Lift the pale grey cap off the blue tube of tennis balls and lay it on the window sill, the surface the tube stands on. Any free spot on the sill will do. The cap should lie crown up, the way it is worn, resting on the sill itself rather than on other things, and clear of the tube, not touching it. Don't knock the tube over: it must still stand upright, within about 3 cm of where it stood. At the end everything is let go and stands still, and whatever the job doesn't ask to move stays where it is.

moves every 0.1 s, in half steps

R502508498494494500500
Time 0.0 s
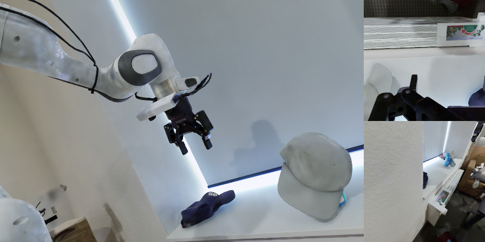C498 R499522418496599512427489567088e413425335

R506514498486488499500
R510528494472476497495
R516536493462466498495
R522548493450456498491
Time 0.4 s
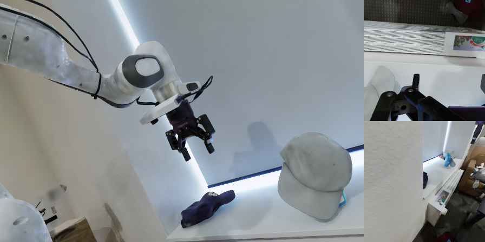C498 R499525417497600502422497562083e415425337

R528556495442448501500
R532562497436442501492
R534564498434440501500
R536562500434438501491
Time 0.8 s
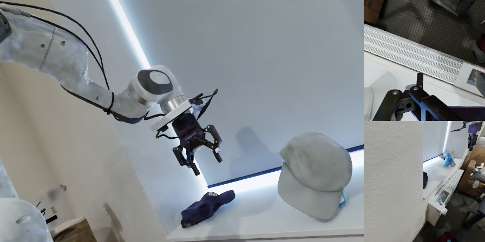C498 R501536414504595469407514533073e426427350

R536560498434438501495
R534556498436438501491
R534554498436438501500
R534552498436438501492
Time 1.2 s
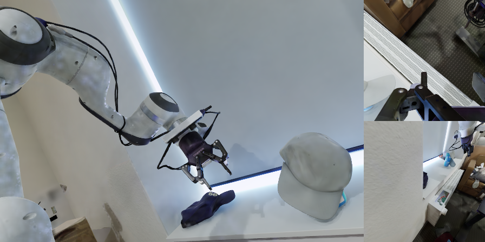C498 R505547412518581444402520496064e435431363

R532550499436438501500
R532550501436438501491
R532548501436436501495
R532546503438436501491
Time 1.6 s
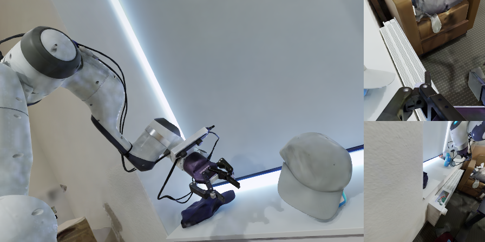C498 R508556411539561431409512460055e441438374

R532544503438436499495
R530542501440436499493
R528542499440434499500
R528538497440432499500
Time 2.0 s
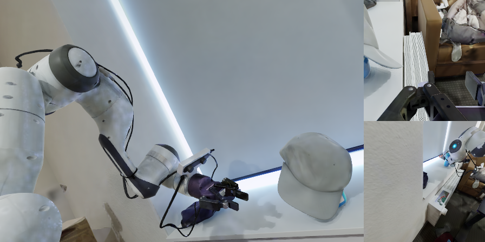C498 R511563411559543432425498434047e443444382

R528534497442432497500
R530530497444432497500
R530528497444430495500
R532524497446430494500
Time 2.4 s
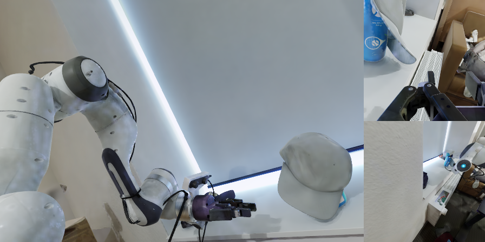C498 R515571411581526448452477415047e444449388

R530522499446428494500
R528516499452434494500
R524510501458440496500
R520504503466450496500
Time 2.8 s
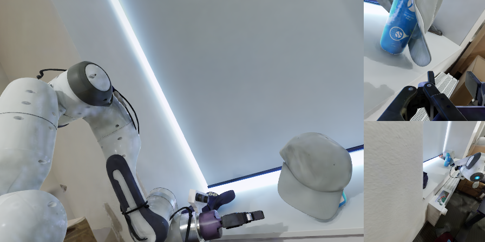C498 R520576410595515473482457412047e444452391

R516498505472458497500
R512494505480470497500
R508492506486478497500
R504490506490486498500
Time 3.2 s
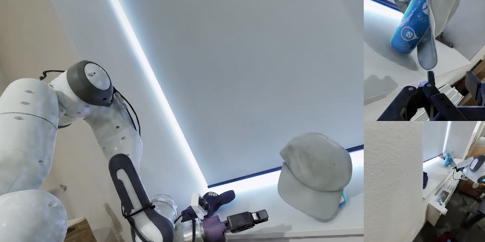C498 R522577410599512489497447416047e445452391

R502490508494490498500
R502488508496494498500
R502488506498494498500
R502488506
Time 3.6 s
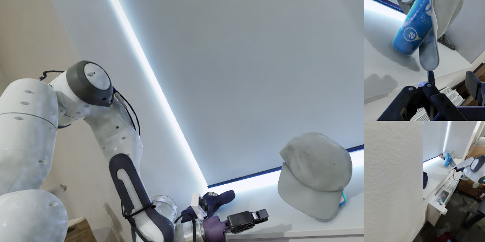C498 R522577410599512491499445416047e445452392

R502490502
R500490500
R500490500
R498492500
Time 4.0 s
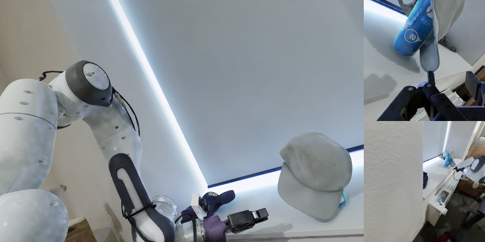C498 R522577410599511492500445417047e444452392

R500492500
R500496500
hold
hold
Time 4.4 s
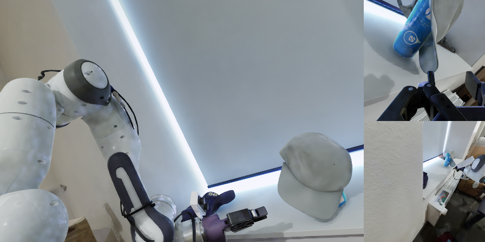C498 R522576410599511493500445417047e444451391

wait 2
R518506499
R536512498
R566520497
R588530498
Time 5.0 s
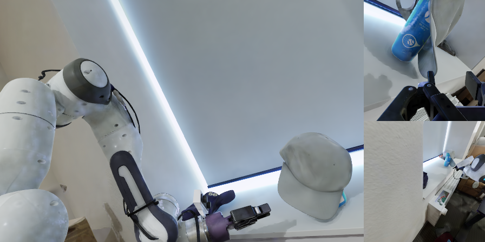C498 R525575410599510494500444417047e444451391

R606540497
R614548497502506502500
R604550497502506502500
R592548500
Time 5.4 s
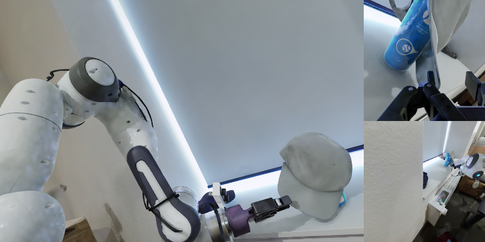C498 R541576409599509493499445416047e451455390

R570546503
R554542504
R538536504
R530534505
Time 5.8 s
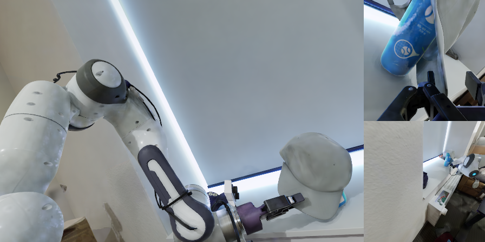C498 R548578409599508492498445416047e454458391

R522532503500502506488
R518530501500502506488
R514528501500502504476
R514528501500502504486
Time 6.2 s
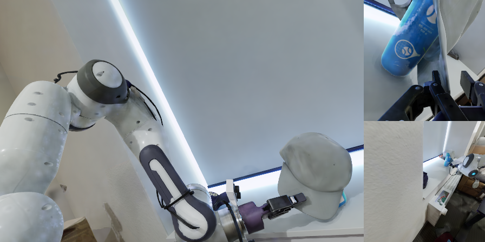C498 R549578409599509492498445416029e454458391

R512528501500502504467
R512526499500502504476
R508518500500500502480
R504510502500500502487
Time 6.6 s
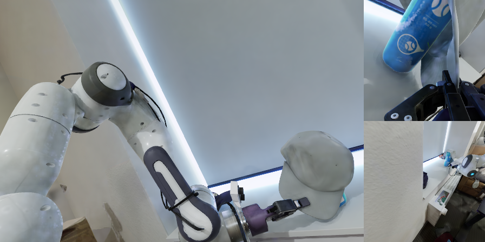C498 R550582409599510492499445417005e456460392

R500504502500500500495
R496498502
R496498500
R496498498
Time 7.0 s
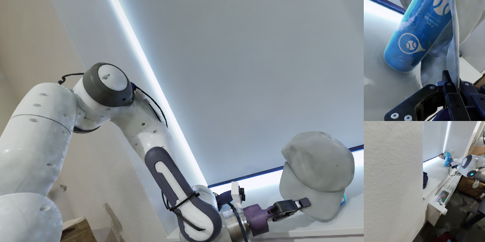C498 R550582409599511492499445417005e456460392

R496498498
R496498498
R496498498
R496498498
R496496498
R498496498
R498496498
R498496498
R498496498
R498496498
R498496496
R500488496
R500478494
R504458490
R507438484
R513412475
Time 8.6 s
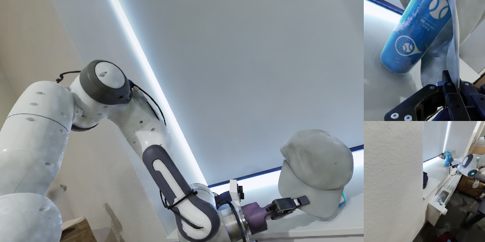C498 R550579408599510491499444417005e455458390

R519396467
R519400467
R517414467
R511438475
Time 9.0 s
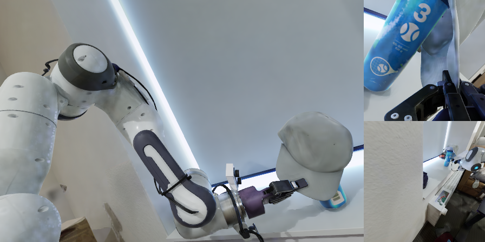C498 R553566404599509490497444417005e453450383

R507458484
R504476492
R502486498
R504490502
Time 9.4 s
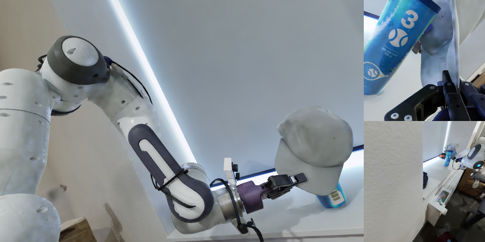C498 R553563402599509490497444417005e451446380

R506492504
R506492504
R506490504
R506490504
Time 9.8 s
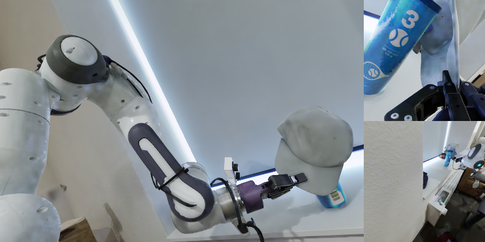C498 R554563402599510491498444417005e451446380

R504492502
R500494502
hold
R496502502
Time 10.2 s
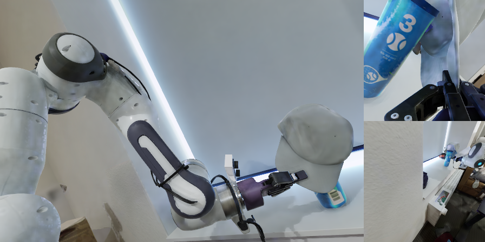C498 R554562402599511492499445417005e451445379

R496502502
hold
hold
hold
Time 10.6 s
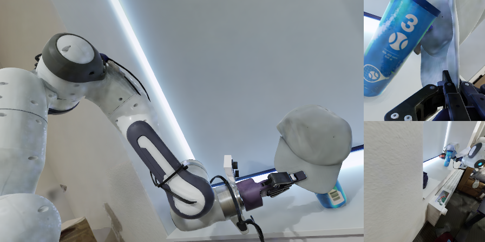C498 R554562402599511492499445417005e450445379

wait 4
R498484496
R494468492
R483432487498500500496
R473402481494500500496
R455374486490498502496
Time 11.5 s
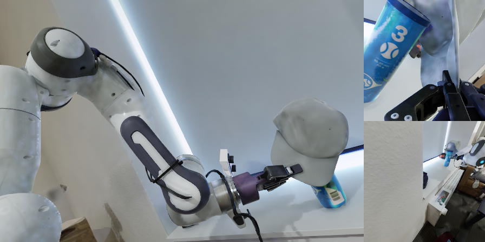C498 R553555401599509492498444417005e447441374

R442356493488498505496
R425356513480496505496
R413362530472496505496
R410394552460494506496
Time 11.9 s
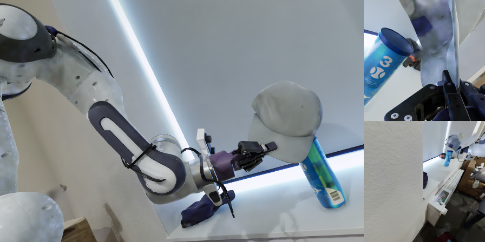C498 R545535405599509494501436423005e435430360

R411422570454492506496
R424460582448492506496
R436486587446494506496
R450514592444494505496
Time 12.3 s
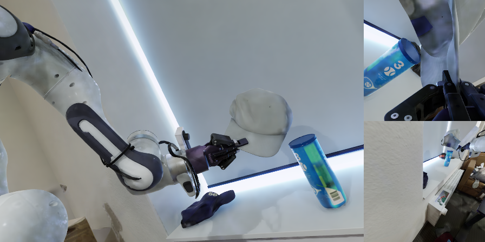C498 R533528415599511497507422438005e428428355

R465530600444494503496
R479558609444496501496
R489584615444496501496
R503610614450498500496
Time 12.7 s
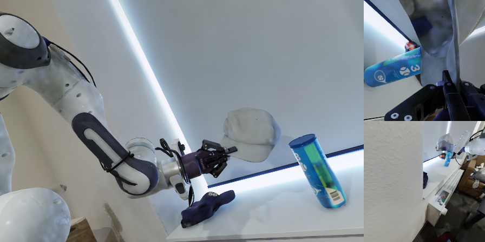C498 R526534431599513501513408463005e430431365

R513628610454500500496
R528642597464502500496
R536650586470504499496
R541644568478504497496
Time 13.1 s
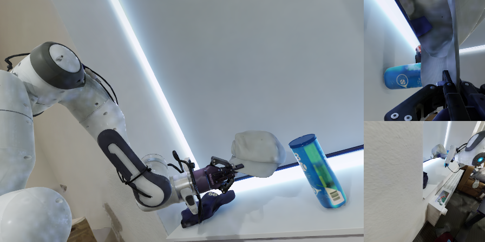C498 R528552444599515502515403479005e437442383

R543632556482504497496
R540610542488504497496
R538590534490504496496
R535566524492504496496
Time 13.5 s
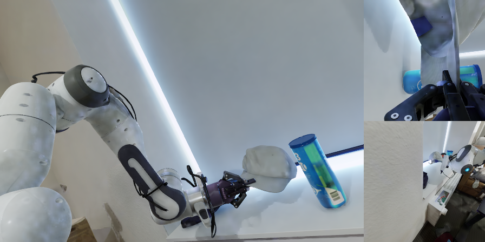C498 R532567449599515500515402485005e442454394

R531550521494502496496
R525536515496502496496
R519526511
R514520509
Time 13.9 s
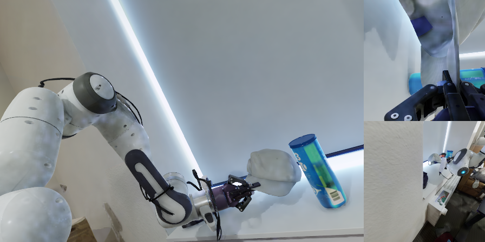C498 R534572450599515500515402485005e443458397

R512516507
R510512506
R510512504
R510512504
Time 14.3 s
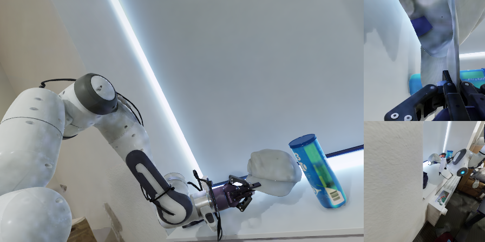C498 R535572450599514500514402485005e443459398

R508512504
R506510504
R502506502
hold
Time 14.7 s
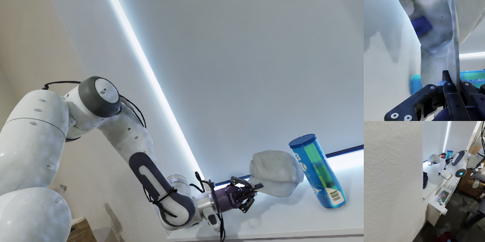C498 R536574451599513499513402486005e444461399

hold
hold
hold
hold
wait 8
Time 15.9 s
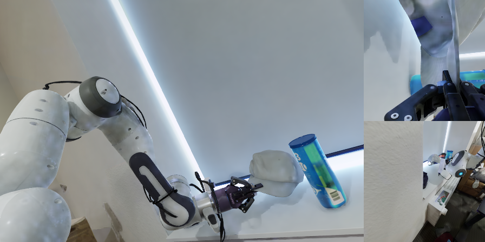C498 R536574451599513499513402486005e445461399

R496498498498500504514
R496498496498500506508
R494506494499500512525
R494516490499500518515
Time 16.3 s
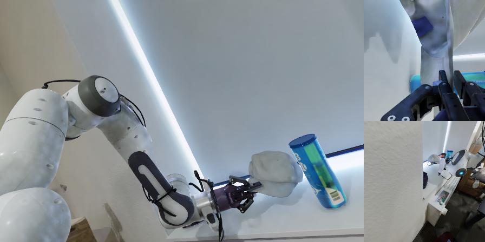C498 R535574451599515500515402487020e445460398

R491530486499500526533
R489542484499502532524
R487550483500502540530
R485554483500504544520
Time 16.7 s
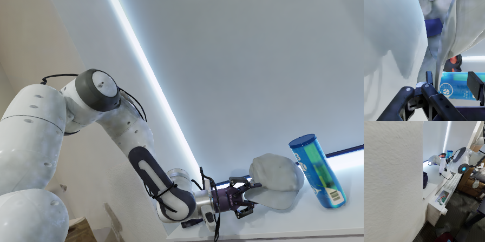C498 R534578451596528501528405488051e446458396

R485552483502504542519
R487546483502504538510
R487538485501504530507
R489530486499504522500
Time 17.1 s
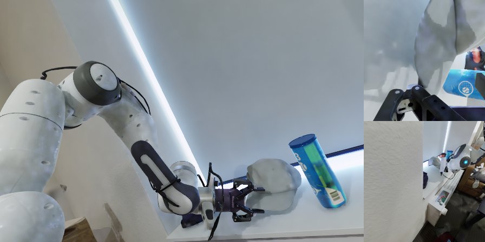C498 R533584449589545501545411488071e450455392

R481522483499504514500
R475516477500504510500
R460510462500504506500
R450506448500506506500
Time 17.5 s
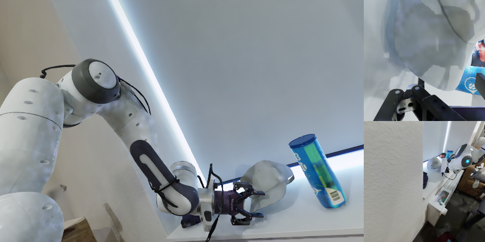C498 R530587446587549500549414489071e450454390

R439490437502506504500
R433476429504506502500
R447474446504506500500
R452450448506506498500
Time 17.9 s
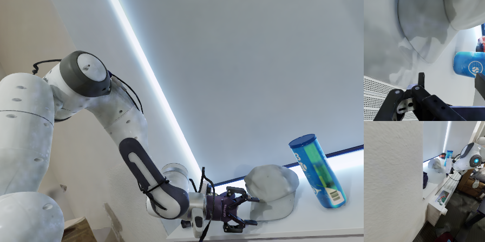C498 R522586438585552500552415490071e446448386

R454432450506506498500
R456418450506506496500
R458410452504506496500
R466424462504506498500
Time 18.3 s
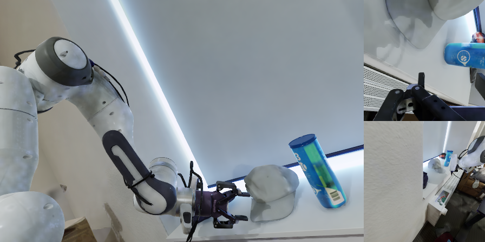C498 R516576433586551501551415489071e441440379

R475440471502506498500
R485464481
R489484486
R494496492
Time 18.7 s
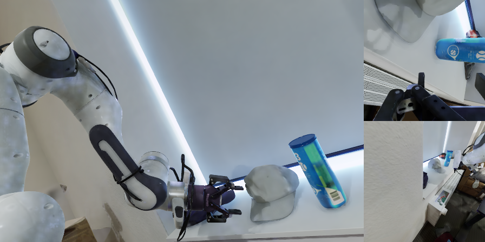C498 R514570430586551501550414488071e437436373

R496502496
R496502498
hold
hold
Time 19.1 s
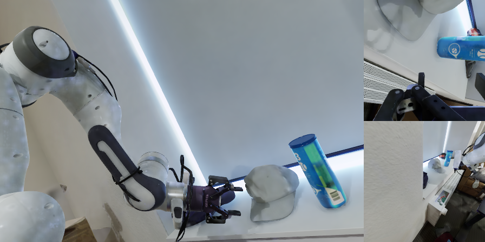C498 R514570430586551500551415487071e437436373

hold
R506498500
R508500500
R506500502
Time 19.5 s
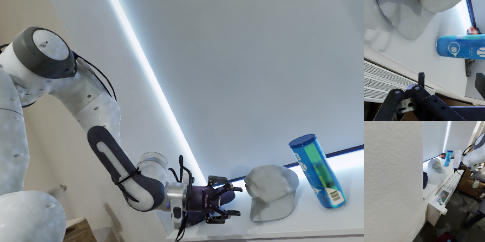C498 R513570430586551499550415487071e436436373

R504500504
R502502504
R500502504
hold
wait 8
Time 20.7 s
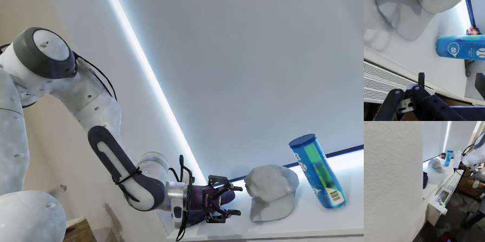C498 R514570430586551499550415487071e437436373

hold
hold
hold
hold
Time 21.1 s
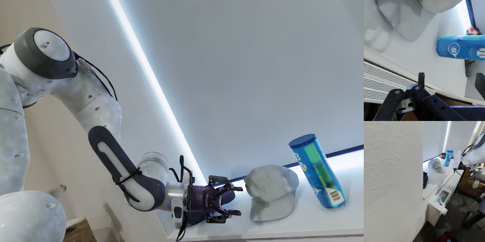C498 R514570430586551499550415487071e437436374

hold
hold
hold
hold
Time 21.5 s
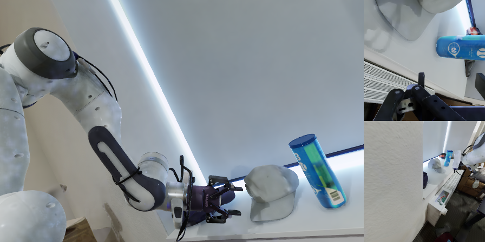C498 R514570430586551499550415487071e437436374

hold
hold
hold
hold
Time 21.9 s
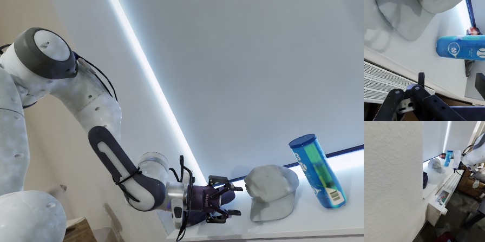C498 R514570430586551499550415487071e437436374

done
